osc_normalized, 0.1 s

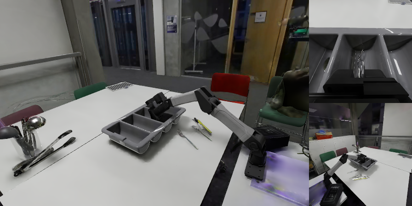R 647 -63 32, 75 0 -66, 0 -100 -1, 3. Camera 14 753 646, 55 -73 -41, -81 -58 -5

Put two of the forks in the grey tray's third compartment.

[0.000, 0.000, 0.000, 0.000, 0.000, 0.000, 1.00]
